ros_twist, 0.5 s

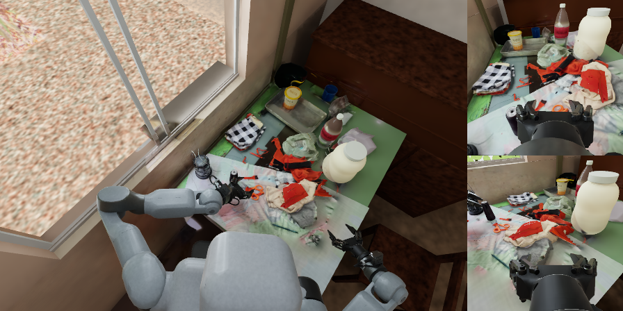R 292 -462 162, 75 30 -59, 36 -93 -1, 89. L 473 -56 155, 58 -55 -61, -69 -72 -1, 78. Camera 34 -9 1305, 45 3 -89, 8 -100 1

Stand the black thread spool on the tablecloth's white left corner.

right_twist: {linear: {x: 0.000, y: 0.000, z: 0.000}, angular: {x: 0.00, y: 0.00, z: 0.00}}
right_gripper: {position: 0.089}
left_twist: {linear: {x: 0.021, y: 0.202, z: -0.060}, angular: {x: -0.05, y: -0.04, z: 0.41}}
left_gripper: {position: 0.078}
